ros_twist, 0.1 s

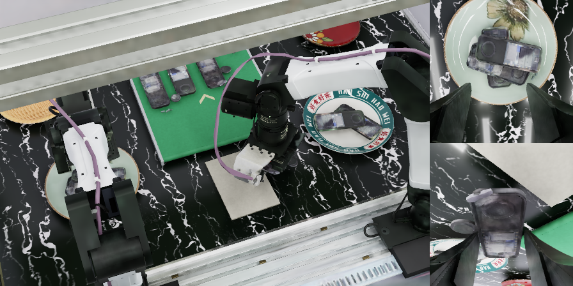R 231 -81 69, 1 -4 -100, 74 67 -2, 46. L 291 308 127, 55 1 -83, 1 -100 0, 64. Camera -522 323 1198, 57 -20 -80, -33 -94 0

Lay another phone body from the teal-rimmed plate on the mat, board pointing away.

right_twist: {linear: {x: -0.027, y: 0.130, z: -0.024}, angular: {x: 0.01, y: 0.03, z: 1.43}}
right_gripper: {position: 0.001}
left_twist: {linear: {x: 0.000, y: 0.000, z: 0.000}, angular: {x: 0.00, y: 0.00, z: 0.00}}
left_gripper: {position: 0.064}
